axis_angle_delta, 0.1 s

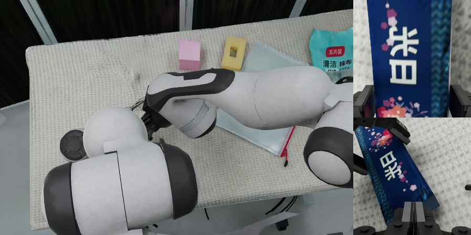R 431 235 81, -8 71 -70, 90 -25 -36, 1. L 401 360 30, 23 1 -97, -96 -15 -23, 54. Camera 44 170 1180, 35 -5 -93, -14 -99 0

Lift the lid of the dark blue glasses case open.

right position: 0.0 0.0 0.0; rotation: 0.05 -0.15 0.99 0.1; gripper: 0.0
left position: 0.6 0.4 -0.4; rotation: 0.81 -0.03 -0.59 1.8; gripper: 1.5
